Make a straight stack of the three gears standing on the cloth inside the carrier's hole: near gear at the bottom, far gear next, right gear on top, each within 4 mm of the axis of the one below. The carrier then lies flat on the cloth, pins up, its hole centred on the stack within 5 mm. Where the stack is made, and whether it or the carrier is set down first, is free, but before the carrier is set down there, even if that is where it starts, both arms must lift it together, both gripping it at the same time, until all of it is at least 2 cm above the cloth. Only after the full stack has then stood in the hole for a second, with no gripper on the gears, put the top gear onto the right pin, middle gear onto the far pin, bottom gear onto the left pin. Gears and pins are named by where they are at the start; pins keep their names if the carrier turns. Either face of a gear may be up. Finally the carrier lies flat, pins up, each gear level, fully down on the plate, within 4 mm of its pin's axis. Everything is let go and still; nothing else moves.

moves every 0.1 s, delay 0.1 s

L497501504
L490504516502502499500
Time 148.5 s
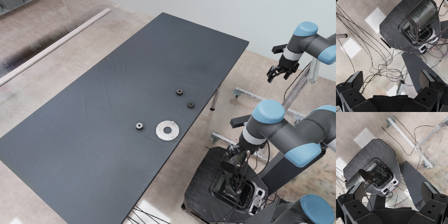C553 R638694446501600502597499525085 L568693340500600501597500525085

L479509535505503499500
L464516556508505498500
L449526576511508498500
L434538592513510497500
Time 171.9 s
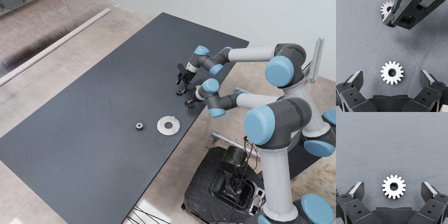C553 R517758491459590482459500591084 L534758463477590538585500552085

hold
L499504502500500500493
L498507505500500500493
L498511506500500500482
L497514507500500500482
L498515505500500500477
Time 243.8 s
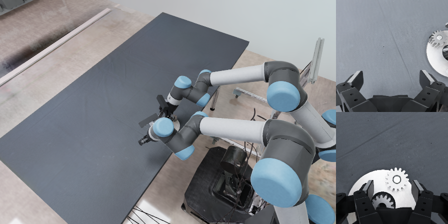C553 R488757427460590482460500591057 L473740389474590536581500559085

R512494498
R511494498
R510494498
R508494498
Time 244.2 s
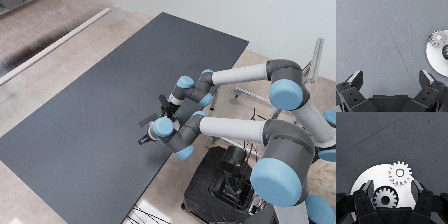C553 R491757427460590482460500591057 L473740389474590536581500559085

R507494498
R507494498
R506494498
R506494498
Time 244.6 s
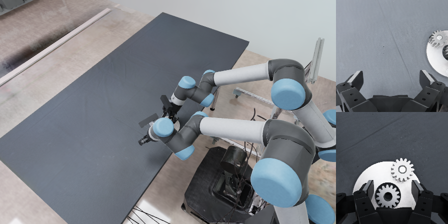C553 R493757427460590482460500591057 L473740389474590536581500559085

R505494499
R505494499
R504495499
R504495499
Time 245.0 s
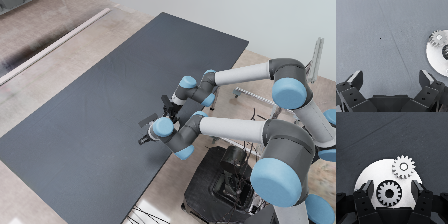C553 R494757427460590482460500591057 L473740389474590536581500559085

R504495499
R504494499
R504494498
R504494498
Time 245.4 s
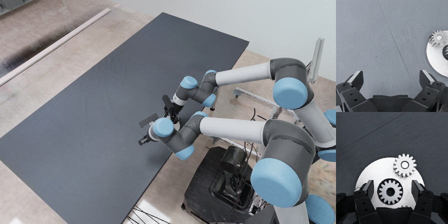C553 R495757427460590482460500591057 L473740389474590536581500559085

R504494498
R504495499
R504495499
R503495499
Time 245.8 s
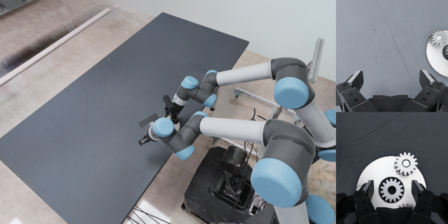C553 R496757426460590482460500591057 L473740389474590536581500559085

R502494499
R501494499
R500494499
R500495499
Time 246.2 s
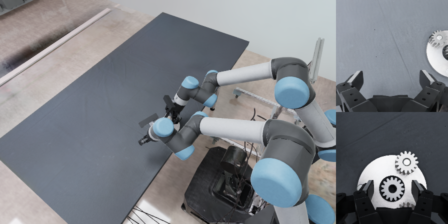C553 R497756426460590482460500591057 L473740389474590536581500559085

R500496499
R500498500
hold
hold
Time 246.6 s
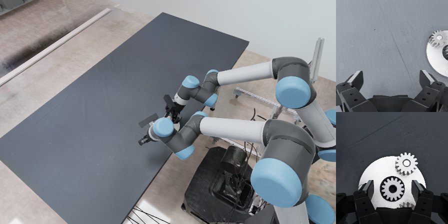C553 R497755426460590482459500591057 L473740389474590536581500559085

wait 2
R500506500
R500511501
R499516501
R500521500
R500523500
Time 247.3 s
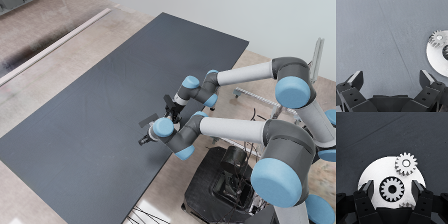C553 R497756426459590482459500591057 L473740389474590536581500559085

R501524500
R501522500
R501520500
R501516500
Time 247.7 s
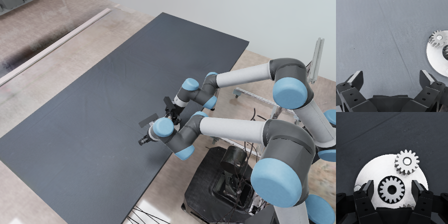C553 R496760426459590482459499591057 L473740389474590536581500559085

R501513499
R501510499
R501508499
R501508499499500499460
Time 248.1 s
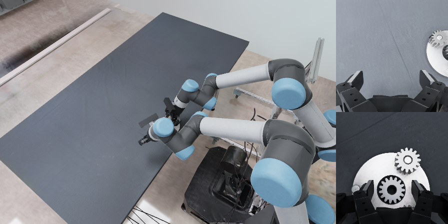C553 R496762426459589482459499591057 L473740389474590536581500559085

R501507499499500499460
R501506499499500500460
R501505500
R501503500500500500460
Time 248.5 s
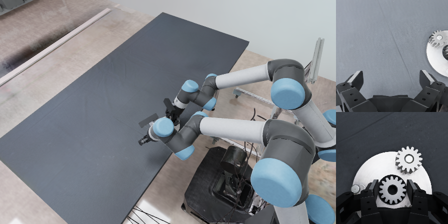C553 R496763426459590482459500591041 L473740389474590536581500559085

R501502500500500500460
R501502500500500499460
R501502500500500499460
R501502500
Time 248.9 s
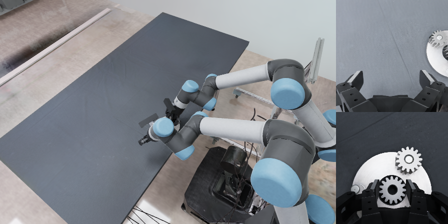C553 R496763426459589482459500591040 L473740389474590536581500559085

R501502500
R501502500
R501502500
R501493500
R501484500
R501473500
R501463500
R501459498
R501459496
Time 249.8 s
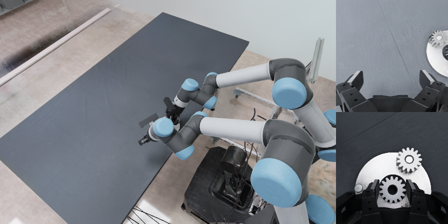C553 R497760426460590481459501591040 L473740389474590536581500559085

R502467492
R503475488
R503482488
R504487486
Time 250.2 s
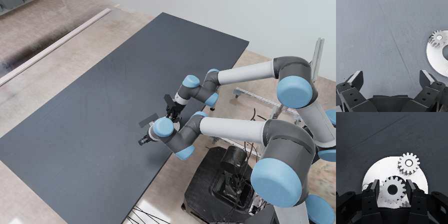C553 R498754425460590481459501591040 L473740389474590536581500559085

R504489485
R504490485
R504490485
R504491486
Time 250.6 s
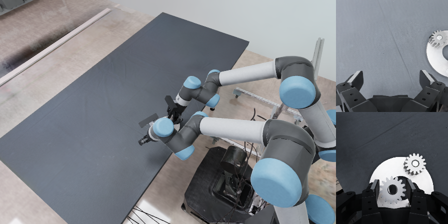C553 R499753422461590481459501591040 L473740389474590536581500559085

R504491487
R503491488
R502491491
R501491491
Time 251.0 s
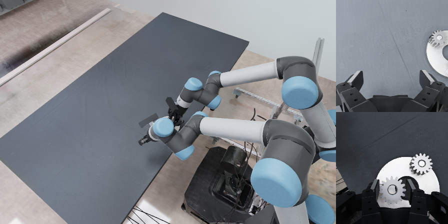C553 R500753419461590481459501591040 L473740389474590536581500559085

R501491492
R501491492
R501491492
R501491492
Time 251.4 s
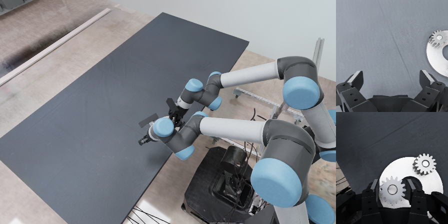C553 R501753417461590481459501591040 L473740389474590536581500559085

R501491492
R501491493
R501491494
R500492495
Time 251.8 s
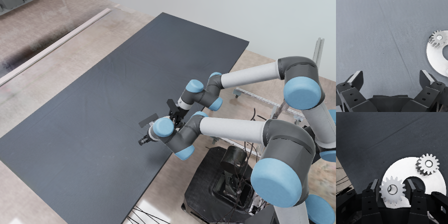C553 R502753416461590481459501591040 L473740389474590536581500559085

R500493496
R500493496
R500494496
R499494496
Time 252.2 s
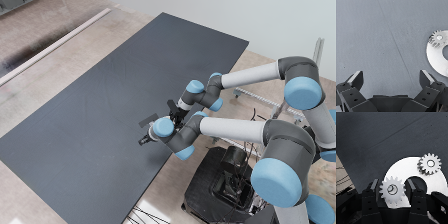C553 R502753415461590481459501591040 L473740389474590536581500559085

R499494496
R499495496
R500495496
R500496496
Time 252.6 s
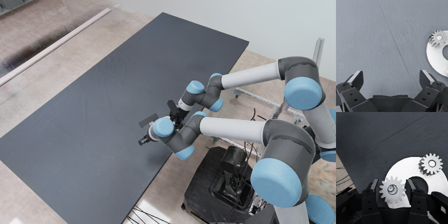C553 R502753415460590481459501591040 L473740389474590536581500559085

R500496496
R499495497
R499495497
R499495498
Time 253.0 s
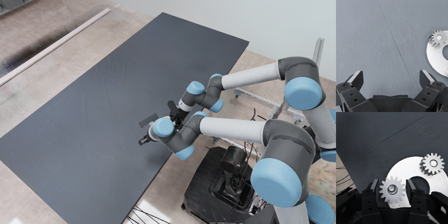C553 R502754414460590481459501591040 L473740389474590536581500559085

R499495498
R499495499
R499495499
R500497500
hold
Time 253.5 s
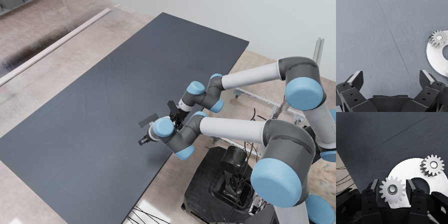C553 R502753414460590482459500591040 L473740389474590536581500559085

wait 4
R500504501
R500507501
R500509501
R500511501
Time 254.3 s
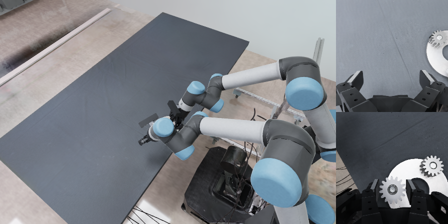C553 R502752414459590482459500591040 L473740389474590536581500559085

R500513500
R500514500
R501513500
R501513500
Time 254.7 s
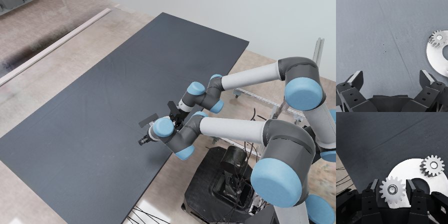C553 R502754414459589482459500591040 L473740389474590536581500559085

R501513500
R501513500
R501513500
R501512500
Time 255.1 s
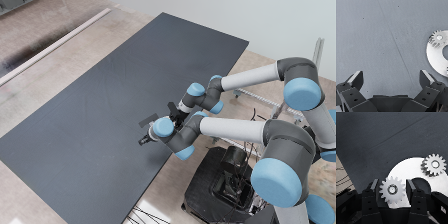C553 R502755414459589482459500591040 L473740389474590536581500559085

R501512500
R501512500
R501511500
R501511500
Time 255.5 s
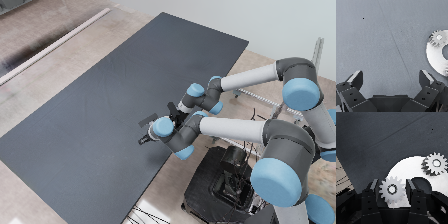C553 R502757414459589482459500591040 L473740389474590536581500559085

R501511500
R501511500
R501511500
R501510500
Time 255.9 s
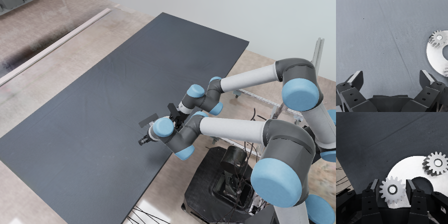C553 R502758414459589482459500591040 L473740389474590536581500559085

R501510500
R501509500
R500510500
R500510500
